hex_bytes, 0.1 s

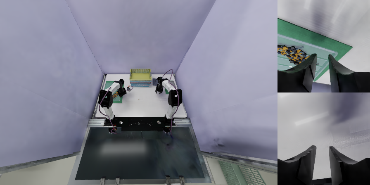R 259 878 531, 4 98 17, 95 1 -31, 29. L -229 897 495, 9 100 3, 45 -1 -89, 23. Camera 954, 1 85 52, 100 -1 0

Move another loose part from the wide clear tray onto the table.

7927697F57F47F7841A457607B57E87F680684CBA8
